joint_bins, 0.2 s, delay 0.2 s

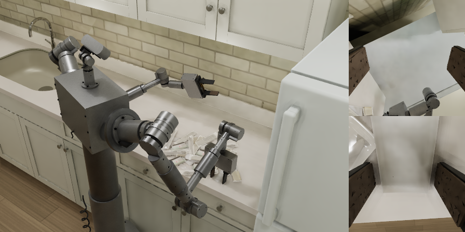R joints 116 -98 -80 -96 14 118 0, 397 -310 12, -1 0 -100, 23 -97 -1, 59. L joints 43 127 -116 -74 -72 55 12, 616 1 277, 41 -89 19, -42 0 91, 78. Camera -553 -1268 1275, 48 67 -56, 81 -59 0

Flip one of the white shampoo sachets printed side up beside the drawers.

128 128 128 128 128 128 128 161 128 128 128 128 128 128 128 255
